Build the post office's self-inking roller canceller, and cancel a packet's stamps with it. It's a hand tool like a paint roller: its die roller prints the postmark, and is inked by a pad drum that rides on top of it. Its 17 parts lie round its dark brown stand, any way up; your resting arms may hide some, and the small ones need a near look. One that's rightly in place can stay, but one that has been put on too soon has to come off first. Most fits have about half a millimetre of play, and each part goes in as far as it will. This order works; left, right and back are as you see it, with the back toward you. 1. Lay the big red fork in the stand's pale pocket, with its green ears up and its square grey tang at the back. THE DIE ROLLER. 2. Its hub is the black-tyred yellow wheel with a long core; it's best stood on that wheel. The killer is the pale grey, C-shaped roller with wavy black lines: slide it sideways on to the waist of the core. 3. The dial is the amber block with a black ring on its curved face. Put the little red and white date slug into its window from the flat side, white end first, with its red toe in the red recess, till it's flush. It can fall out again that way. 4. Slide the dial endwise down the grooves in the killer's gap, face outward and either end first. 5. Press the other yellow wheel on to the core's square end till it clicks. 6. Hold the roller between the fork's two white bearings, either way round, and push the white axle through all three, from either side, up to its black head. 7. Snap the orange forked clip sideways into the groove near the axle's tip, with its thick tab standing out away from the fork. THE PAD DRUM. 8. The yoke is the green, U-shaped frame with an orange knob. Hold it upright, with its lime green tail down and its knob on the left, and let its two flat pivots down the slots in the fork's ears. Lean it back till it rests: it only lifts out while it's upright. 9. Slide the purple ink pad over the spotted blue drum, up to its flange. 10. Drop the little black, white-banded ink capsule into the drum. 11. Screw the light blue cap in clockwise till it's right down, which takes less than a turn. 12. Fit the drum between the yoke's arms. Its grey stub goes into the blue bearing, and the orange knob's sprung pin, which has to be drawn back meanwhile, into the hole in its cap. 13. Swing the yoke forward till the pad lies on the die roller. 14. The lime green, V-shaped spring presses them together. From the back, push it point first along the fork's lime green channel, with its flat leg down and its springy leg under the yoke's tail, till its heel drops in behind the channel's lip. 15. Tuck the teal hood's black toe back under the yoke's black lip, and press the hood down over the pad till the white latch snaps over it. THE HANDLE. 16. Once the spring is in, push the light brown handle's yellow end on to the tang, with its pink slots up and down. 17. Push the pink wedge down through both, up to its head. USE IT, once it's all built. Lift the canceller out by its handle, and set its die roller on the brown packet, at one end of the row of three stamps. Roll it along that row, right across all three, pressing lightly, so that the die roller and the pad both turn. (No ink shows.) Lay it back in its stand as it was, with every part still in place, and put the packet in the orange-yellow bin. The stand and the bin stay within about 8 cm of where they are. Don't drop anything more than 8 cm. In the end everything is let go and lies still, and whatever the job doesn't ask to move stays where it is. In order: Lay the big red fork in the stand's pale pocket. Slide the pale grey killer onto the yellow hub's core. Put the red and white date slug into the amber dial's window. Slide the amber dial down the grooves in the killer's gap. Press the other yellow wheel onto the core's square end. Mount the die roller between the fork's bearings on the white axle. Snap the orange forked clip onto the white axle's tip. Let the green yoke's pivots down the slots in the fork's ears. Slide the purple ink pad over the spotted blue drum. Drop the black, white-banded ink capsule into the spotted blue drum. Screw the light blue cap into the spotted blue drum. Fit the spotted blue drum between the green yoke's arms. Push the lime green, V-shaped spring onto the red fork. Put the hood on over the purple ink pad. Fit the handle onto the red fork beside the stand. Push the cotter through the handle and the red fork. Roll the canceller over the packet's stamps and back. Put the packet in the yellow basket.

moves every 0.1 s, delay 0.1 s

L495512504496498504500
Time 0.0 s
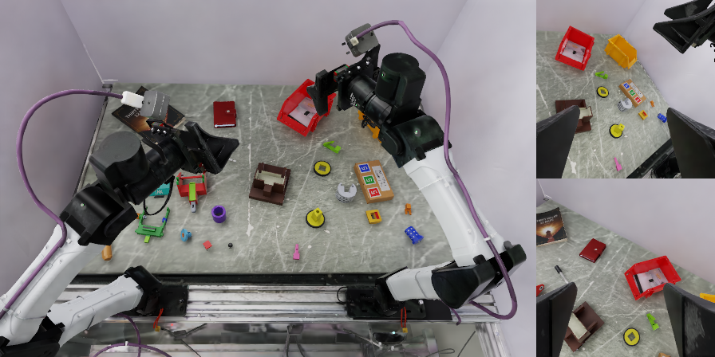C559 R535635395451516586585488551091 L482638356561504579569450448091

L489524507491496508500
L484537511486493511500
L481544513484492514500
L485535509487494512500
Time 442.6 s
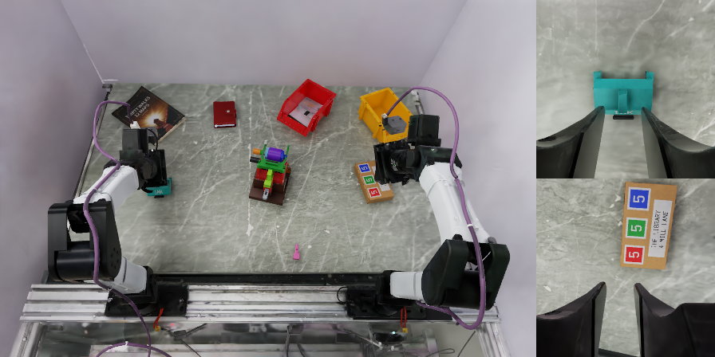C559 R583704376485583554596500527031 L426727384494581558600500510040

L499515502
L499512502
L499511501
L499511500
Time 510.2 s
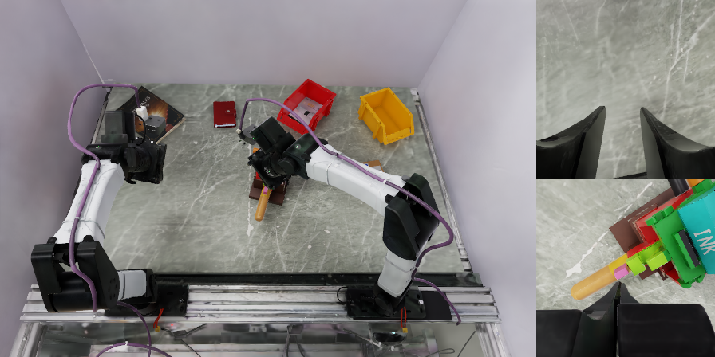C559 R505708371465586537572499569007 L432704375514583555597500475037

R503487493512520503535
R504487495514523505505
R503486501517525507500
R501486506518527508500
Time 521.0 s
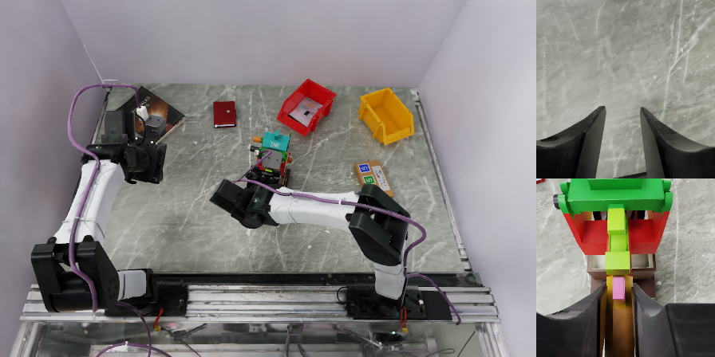C559 R507711374523540589597500475023 L432704375514583555597500475037

R502490499
R504480499
R518472495498497500490
R531463492497495500490
R542461490497493502490
R546463489496492503490
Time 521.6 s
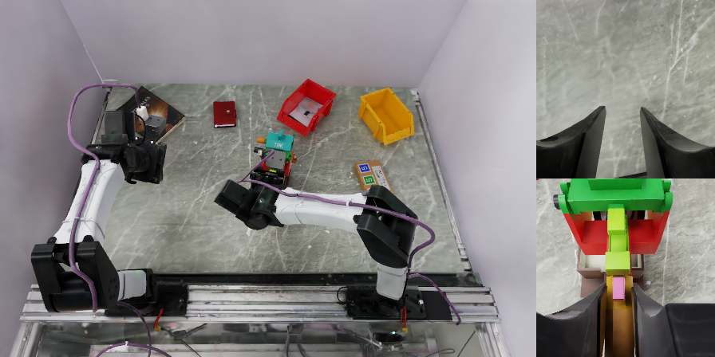C559 R514706372522540589597496477023 L432704375514583555597500475037

R544473491495491503490
R540485490493490502490
R537493488491489501490
R536494488491488502490
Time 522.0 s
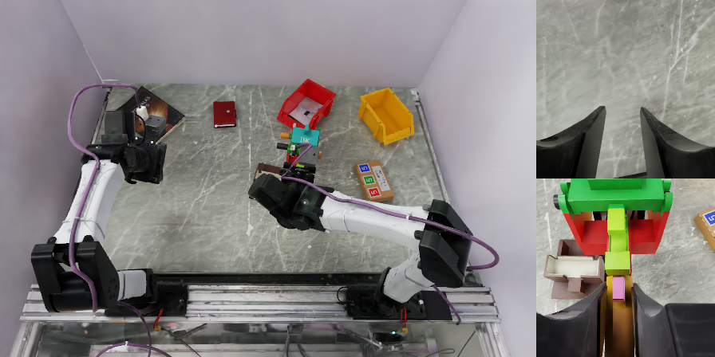C559 R530699368519542589598496481023 L432704375514583555597500475037

R521494492493489503490
R521495492494489504490
R521496491494488504490
R529500489493487503490
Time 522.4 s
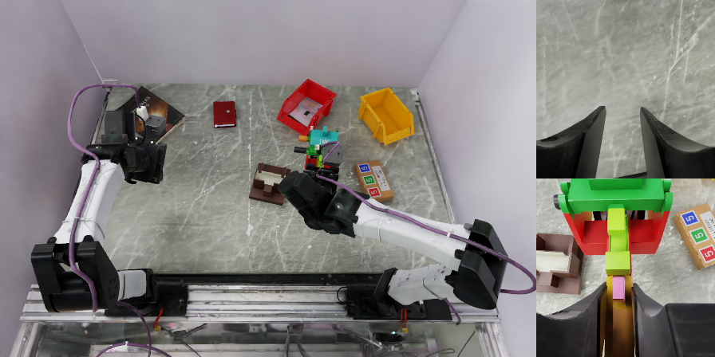C559 R541697366515546588599495485023 L432704375514583555597500475037

R520497492494489504490
R518495492495488504490
R518499491494486503490
R526504487492484502490
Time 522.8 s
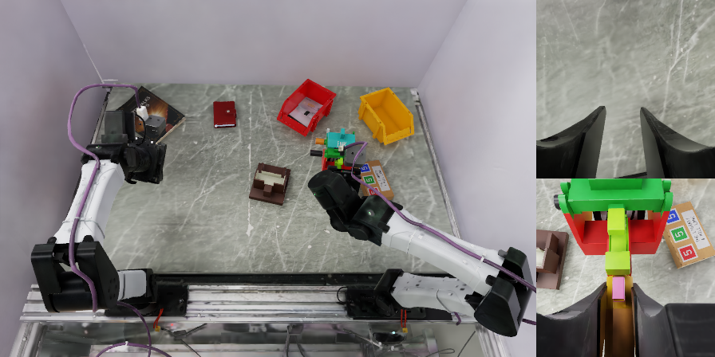C559 R552696363512549587599495488023 L432704375514583555597500475037

R518501490494486503490
R515499490495485503490
R514502490494483503490
R520506488493481503490
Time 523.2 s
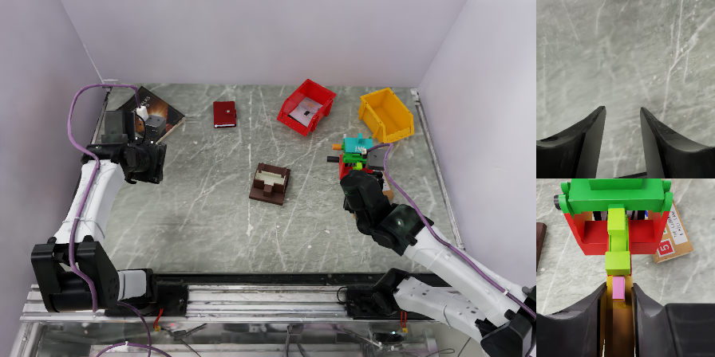C559 R564697360510552585599495491024 L432704375514583555597500475037

R513503491495484503490
R508500491496481504490
R505501493497477504490
R513502493497477506490
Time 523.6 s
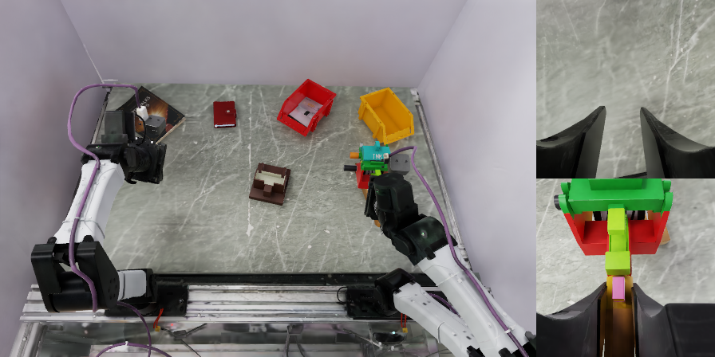C559 R577699356509558581600494493024 L432704375514583555597500475037

R506501495499479505490
R499498496501475505490
R495498500503471506490
R499497501504472507490
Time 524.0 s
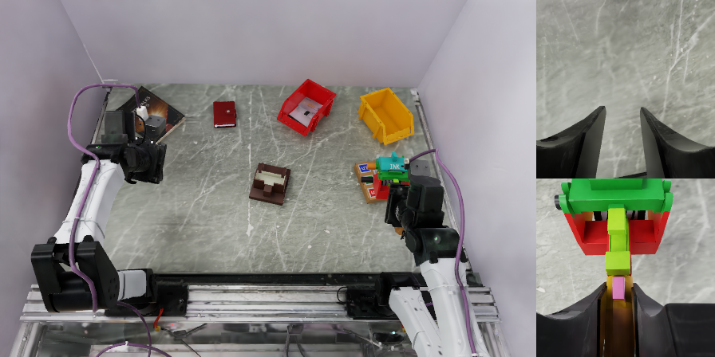C559 R588703351507565576600494495024 L432704375514583555597500475037

R503500502506475506490
R493499506508472505490
R484498511510471506490
R481498513511474505490
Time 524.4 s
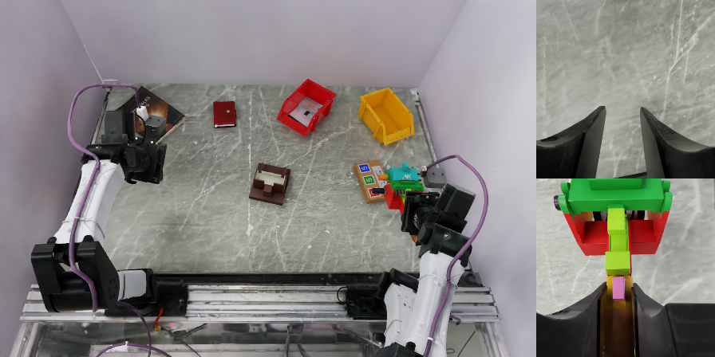C559 R598709347505570571600496497024 L432704375514583555597500475037

R479496515513477505490
R479495516513479505490
R480490518514482505490
R482487520515484505490
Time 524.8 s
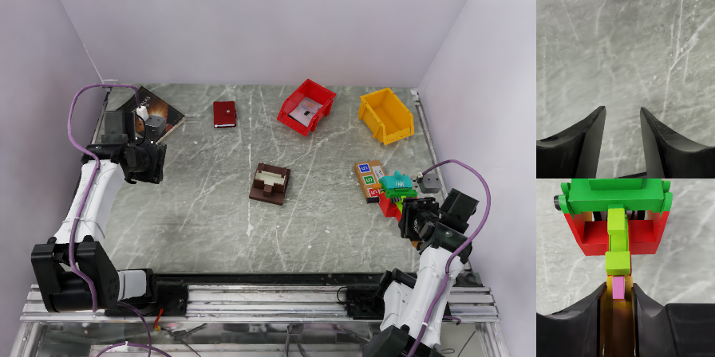C559 R597714345499573569600497505024 L432704375514583555597500475037

R483486521516485505490
R483488521516486505490
R483489520515486505490
R483488520516486505490
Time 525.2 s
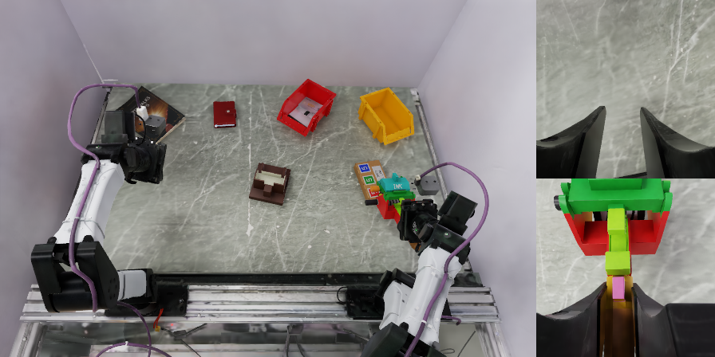C559 R597717345498573569600497506024 L432704375514583555597500475037

R483485521516486505490
R483481521516487505490
R483478521516487505490
R483478521516487505490
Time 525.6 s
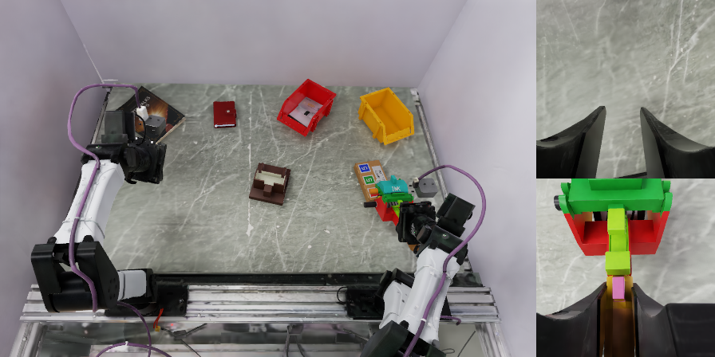C559 R597718345498573568600497506024 L432704375514583555597500475037

R483478521516487505490
R483478520516487505490
R483479519515487505490
R483482516513488505490
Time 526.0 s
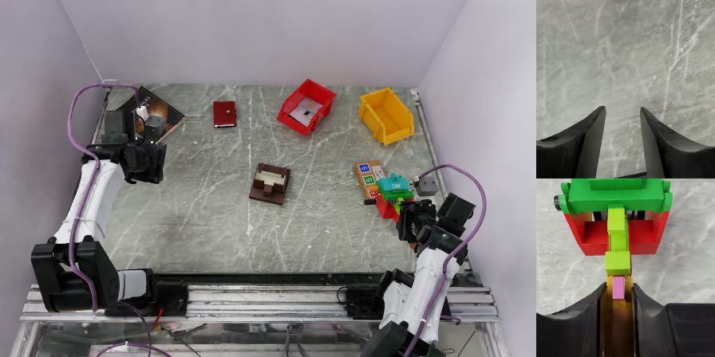C559 R597716347497569572600496508024 L432704375514583555597500475037

R483486512510489506490
R483489509507491506490
R485492506505492506490
R487494503504494506490
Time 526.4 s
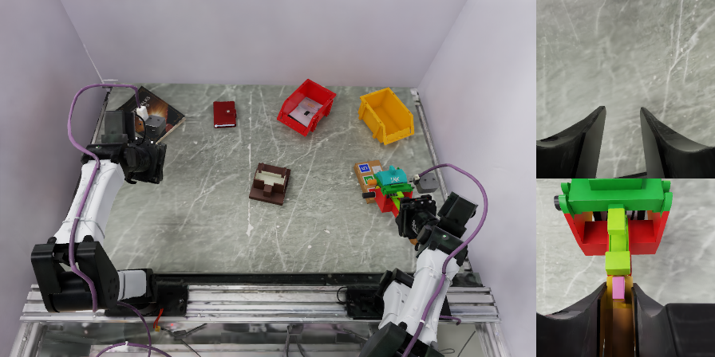C559 R596714350493564576599496513024 L432704375514583555597500475037

R489496502503495505490
R492497501501497504490
R495498500
R497499500
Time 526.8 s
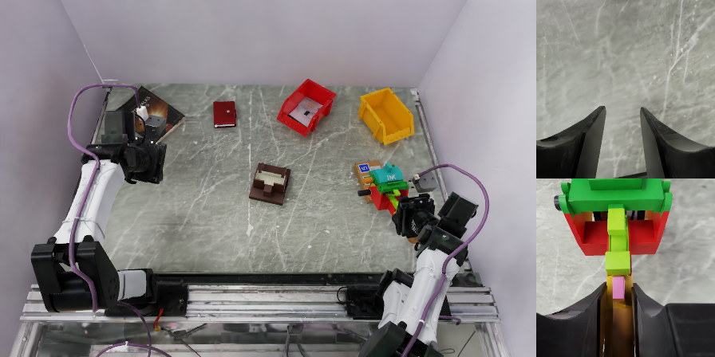C559 R593713351487562577599499517024 L432704375514583555597500475037

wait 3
R500505500500500500490
R500509500501500500490
R500513500
R500517500
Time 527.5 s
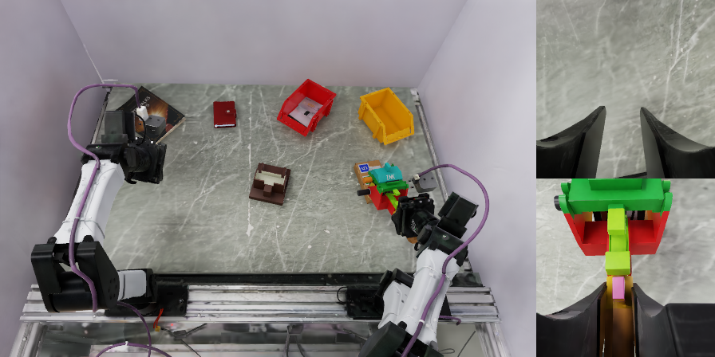C559 R593713351487561578599499517024 L432704375514583555597500475037

R500518499
R500517499
R501515500
R500516500
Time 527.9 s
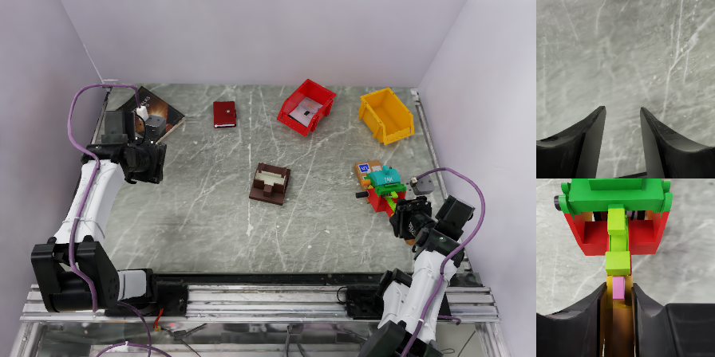C559 R593717351486562578598500517024 L432704375514583555597500475037

R500514500
R500511500
R501508500
R501507500
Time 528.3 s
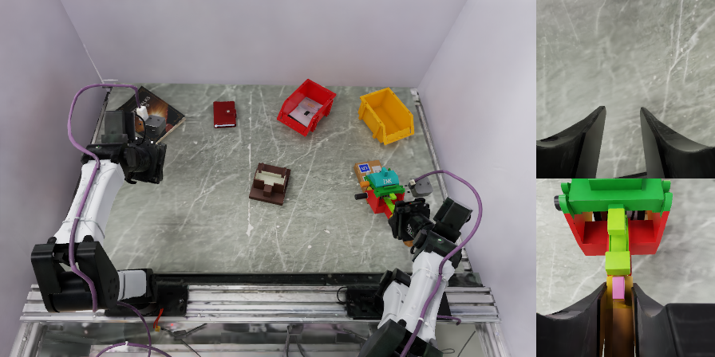C559 R593718351486561578598500518024 L432704375514583555597500475037

R501508499
R500508499
R500507498
R500505498
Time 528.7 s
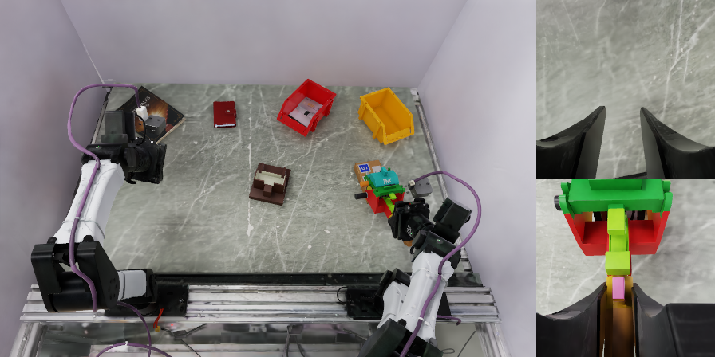C559 R593719352486560578598499518024 L432704375514583555597500475037

R500504498
R500504498
R500504498
R500503498
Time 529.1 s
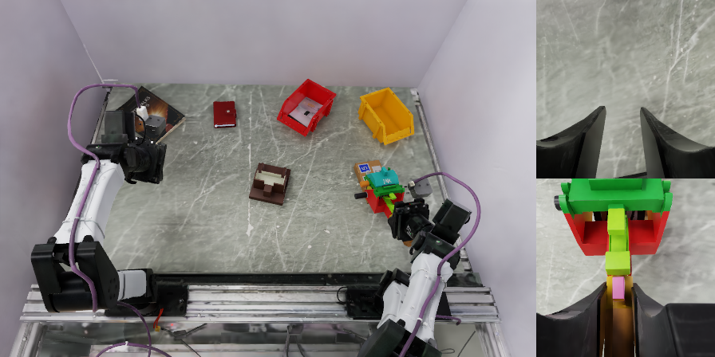C559 R593719352486560579598499518024 L432704375514583555597500475037

R500503498
R500503498
R500503498
R500502498
R501502498
R501502498
R501502498
R500502498
R500502498
R500502498
R501505497
R501508496
R501509498
R500509500
R499506506
R498505511
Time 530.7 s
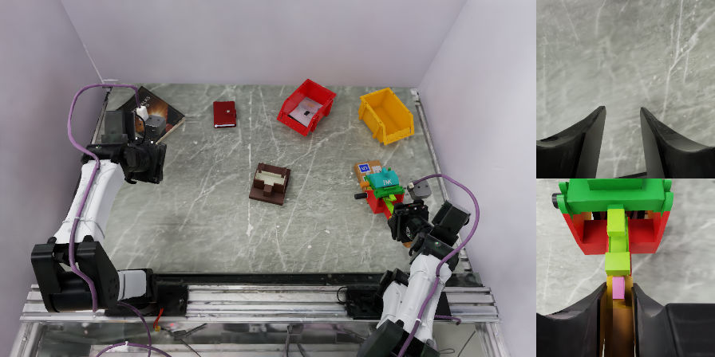C559 R593721351487559579598498518024 L432704375514583555597500475037

R498504516
R497504519
R497504520499503502490
R497503520499503502490
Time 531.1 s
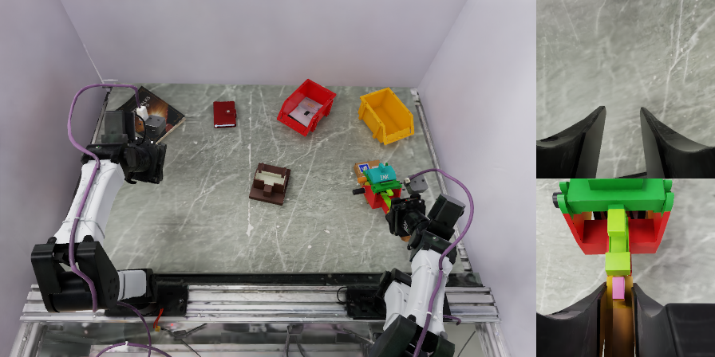C559 R592721357485559580598497520024 L432704375514583555597500475037

R497503519498503502490
R497503519498504501490
R497502519498504501490
R497501519498504501490
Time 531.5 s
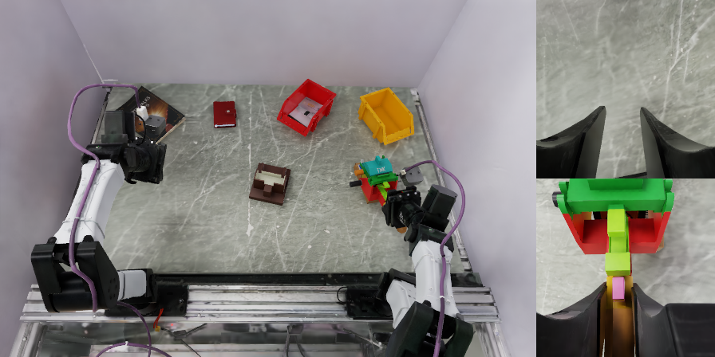C559 R591721363485558580598497520024 L432704375514583555597500475037

R498501519497504502490
R498500520497503501490
R498500521498503501490
R497500520498503501490
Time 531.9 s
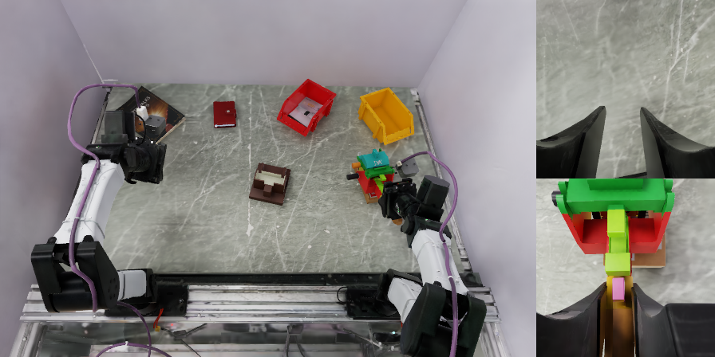C559 R589722370484558580598498521024 L432704375514583555597500475037

R497502518497504501490
R497501519497504501490
R498501513497504501490
R499501512497503501490
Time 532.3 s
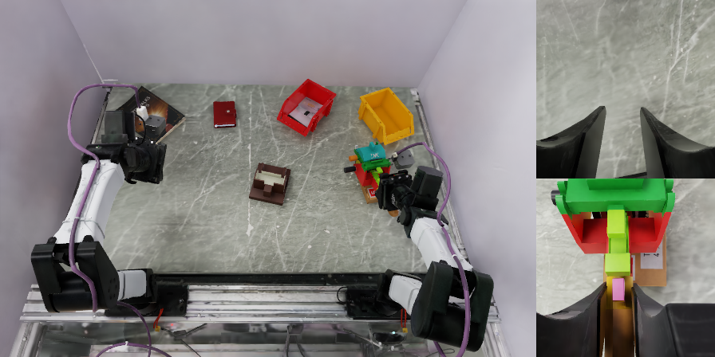C559 R588722376484559579598498521024 L432704375514583555597500475037

R499501511497503501490
R499501512497503501490
R499501510497504501490
R500502508498504501490
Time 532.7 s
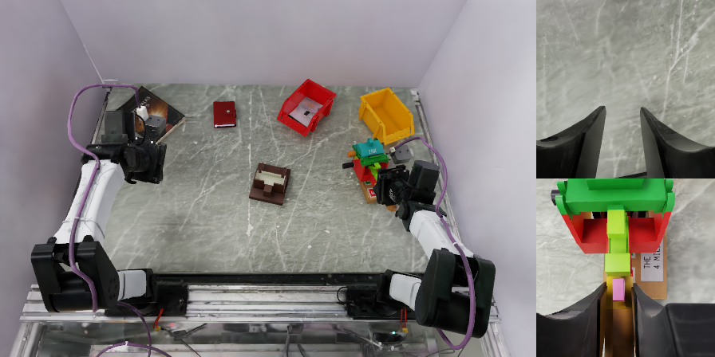C559 R587722379484559579598499521024 L432704375514583555597500475037

R500502508498504501490
R500502509497503501490
R500501510497503500490
R500501508497503500490
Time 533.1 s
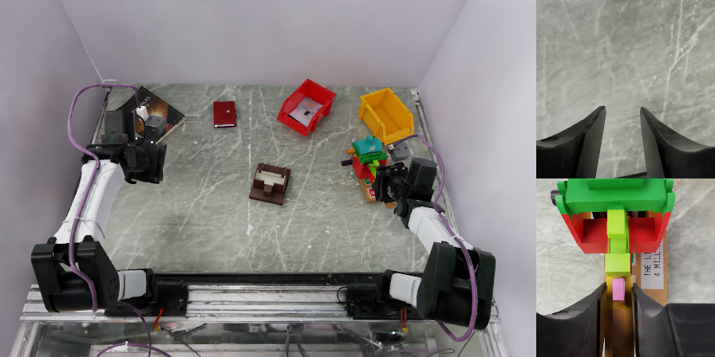C559 R587722381484559579598499521024 L432704375514583555597500475037

R500502505497504500490
R501502502497504501490
R502502501497504501490
R502502501497503501490
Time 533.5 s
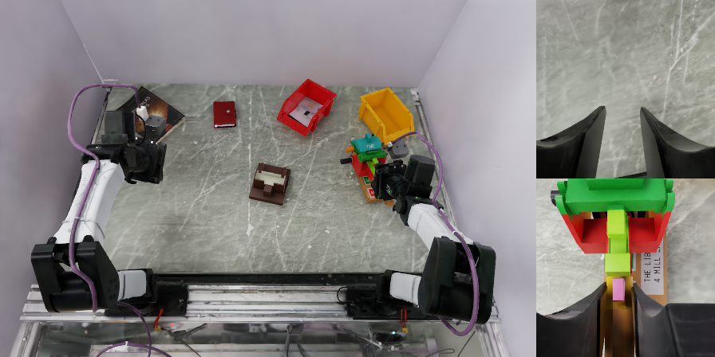C559 R587722382484559579598499521024 L432704375514583555597500475037

R502501501497503501490
R502501501497503500490
R502502499498503500490
R502502498498502500490
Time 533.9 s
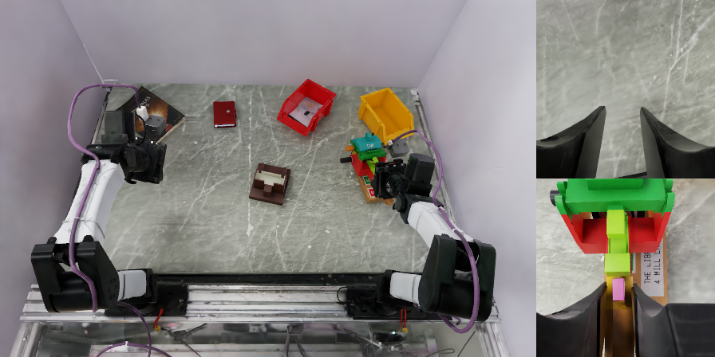C559 R586722383485559579598499520024 L432704375514583555597500475037

R502502498
R502502498
R502502498
R502502498
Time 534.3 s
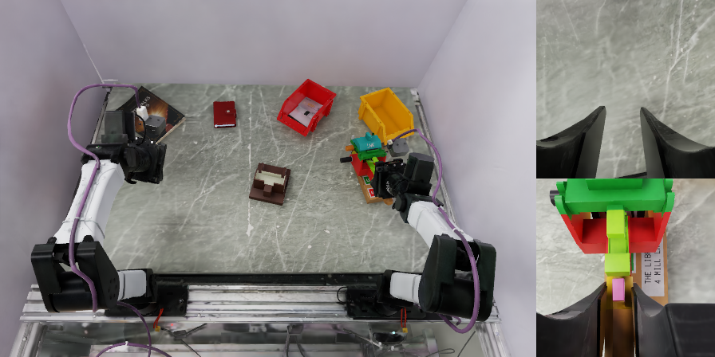C559 R586722383485560579598500519024 L432704375514583555597500475037

R502502498
R502493498
R501483498
R501474498
R500466499
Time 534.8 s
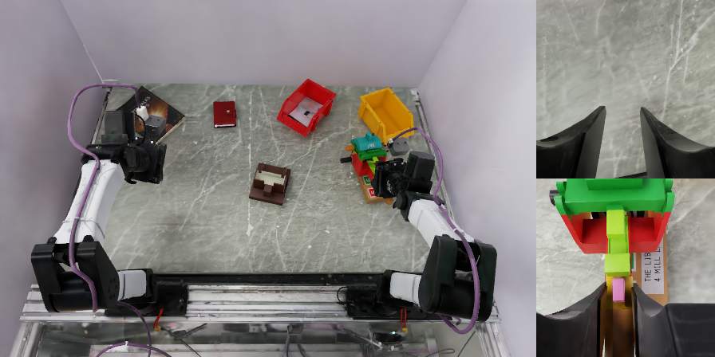C559 R587720382485563576598501518024 L432704375514583555597500475037

R496459502504501499490
R491451506507501499490
R478451507511502499490
R464448510515502501490
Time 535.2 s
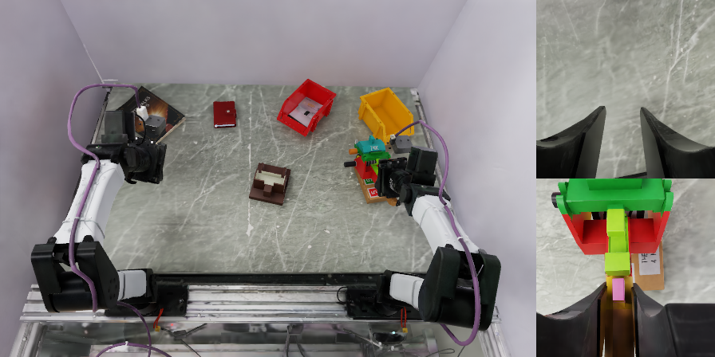C559 R587717377491571570599500513024 L432704375514583555597500475037

R458446514519501502490
R455447516521504503490
R455449519522506503490
R453450519523509503490
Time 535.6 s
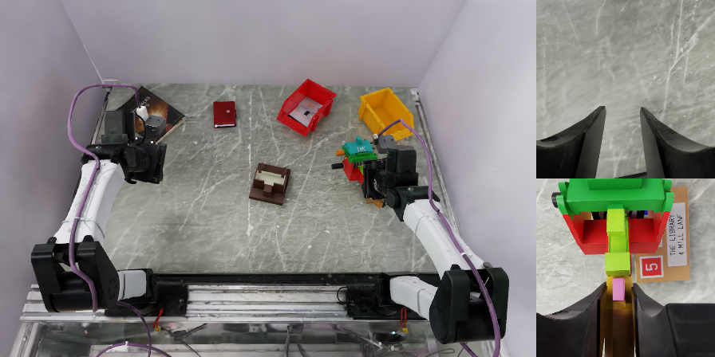C559 R574713374494570571599496513024 L432704375514583555597500475037

R464452521522507505490
R465452522523509507490
R462453522523510508490
R454455521523512507490
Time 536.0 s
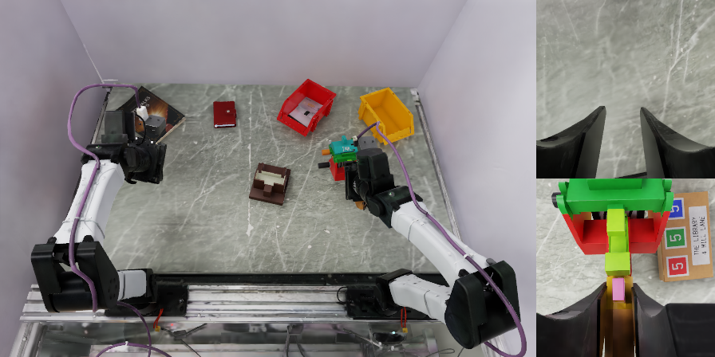C559 R564711373501566575599491507024 L432704375514583555597500475037

R455457521522508509490
R456459521521509510490
R458460521522512511490
R451460520523513510490
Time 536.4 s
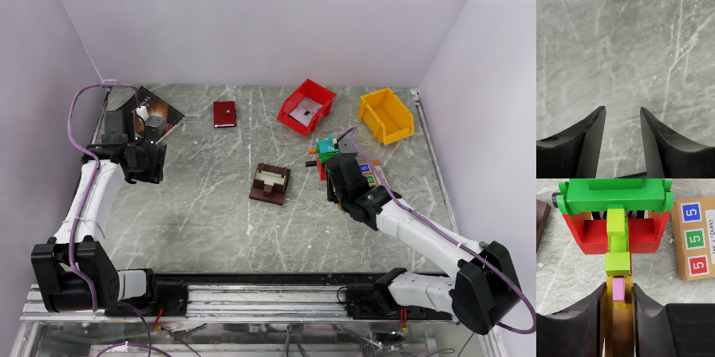C559 R553710373506562578599488502024 L432704375514583555597500475037

R454462518521509511490
R455464517520510513490
R456465517520512513490
R450466515520514512490
